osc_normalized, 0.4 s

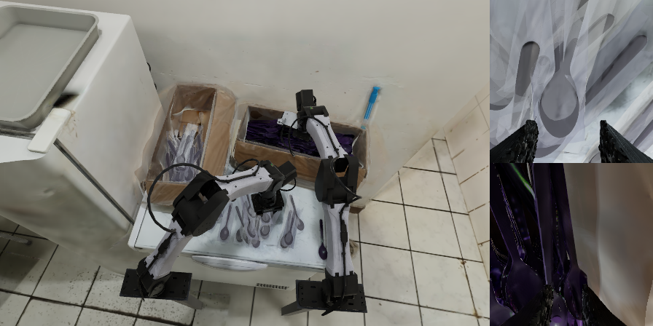R 597 -209 122, 46 -15 -87, 82 -30 49, 23. L 262 -72 58, -11 -8 -99, 25 -97 5, 43. Camera -97 2 984, 52 2 -86, 6 -100 1

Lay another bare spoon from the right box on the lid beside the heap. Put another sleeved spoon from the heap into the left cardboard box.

[-0.003, -0.006, -0.075, -0.010, 0.034, -0.027, 0.50, -0.023, 0.001, -0.072, 0.030, 0.025, 0.001, 0.08]
